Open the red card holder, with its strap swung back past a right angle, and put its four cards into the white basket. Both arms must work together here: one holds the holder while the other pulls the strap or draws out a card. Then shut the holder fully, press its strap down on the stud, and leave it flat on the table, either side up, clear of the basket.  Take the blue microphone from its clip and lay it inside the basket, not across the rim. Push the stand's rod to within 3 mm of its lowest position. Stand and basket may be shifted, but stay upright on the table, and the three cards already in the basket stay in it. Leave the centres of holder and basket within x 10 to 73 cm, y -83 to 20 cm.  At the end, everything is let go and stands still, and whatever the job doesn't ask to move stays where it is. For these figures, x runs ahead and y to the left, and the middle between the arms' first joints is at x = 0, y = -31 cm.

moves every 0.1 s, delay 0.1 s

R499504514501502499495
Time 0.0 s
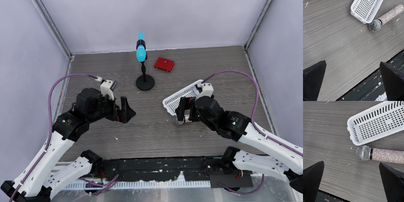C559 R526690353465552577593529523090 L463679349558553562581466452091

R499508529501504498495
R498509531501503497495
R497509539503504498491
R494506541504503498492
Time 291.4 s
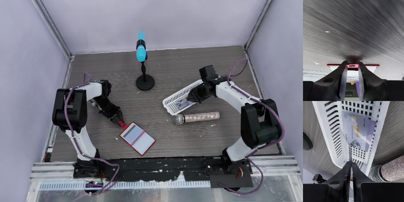C559 R535721383476590537547544423001 L446737358525594478567500574020

R497506510505500501514
R497502509505500501505
R497501508504500501506
R498501506
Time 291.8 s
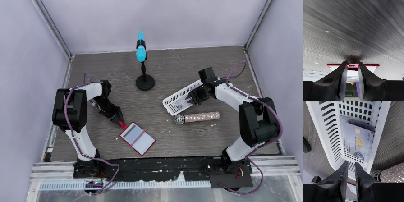C559 R535722384476589539546546424004 L446737358525594478567500574020

R498502505502500501505
R498502504
R498502503
R499501502
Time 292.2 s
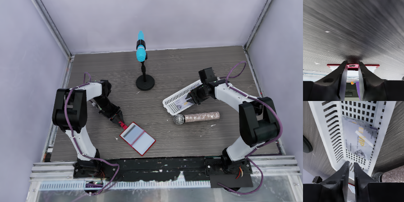C559 R534723385475588540546547425007 L446737358525594478567500574020

R499499501501500500505
R499498501500500500505
R500492500500500500507
R499485500
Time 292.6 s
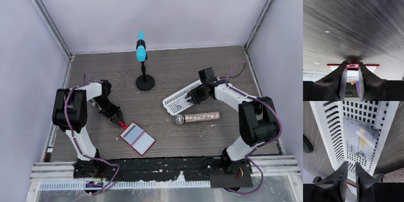C559 R534723385475588541546548425012 L446737358525594478567500574020

R496474498499499499506
R492464496
R479462491496496497512
R470466483494495494509
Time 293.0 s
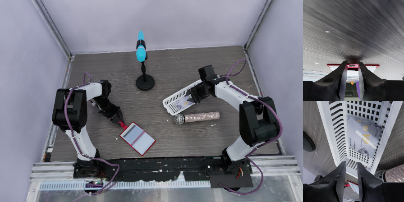C559 R533717386475588540547547425020 L446737358525594478567500574020

R456477473490493491519
R451489468487493488512
R450502464483493485522
R451507463482494484513
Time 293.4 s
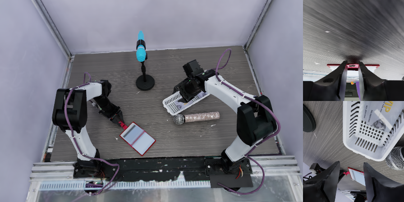C559 R514711379476592530559539429041 L446737358525594478567500574020

R452506464483494483522
R452503464484494483513
R455502465485494483520
R458503464485495483512
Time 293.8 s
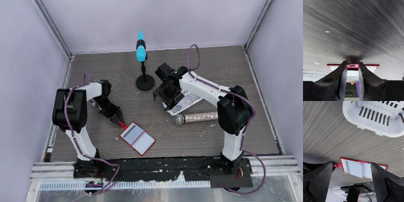C559 R494713371484598515571522433065 L446737358525594478567500574020

R465505464486496482517
R468505464487496482509
R471512461489497482512
R472517458490498483506
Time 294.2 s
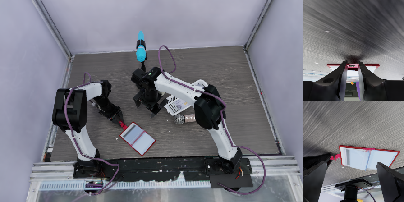C559 R476716363493600504577508437083 L446737358525594478567500574020

R476524456492500483506
R478527458493502484500
R487526465496503486500
R494524473497503488500
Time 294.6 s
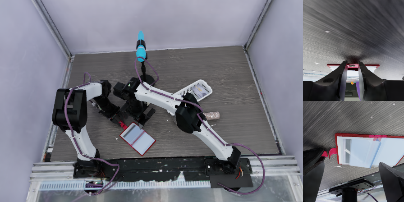C559 R463727351502600498579497439089 L446737358525594478567500574020

R506518483498503490500
R509512492500503493500
R511505498501503494500
R512502498501502495500
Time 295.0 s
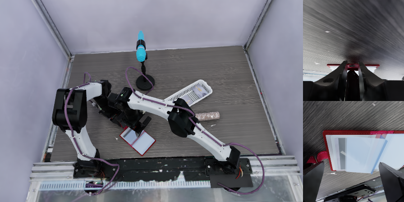C559 R463734346509599495578490439089 L446737358525594478567500574020

R508495500501501496500
R508494500501501497500
R508492500501501497500
R508492500501501497500
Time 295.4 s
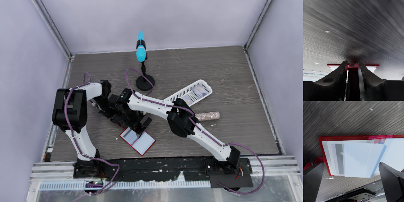C559 R463735346509599495578490438089 L446737358525594478567500574020

R508492500501501497500
R507492500502501497500
R506493500
R503492499
R500492499
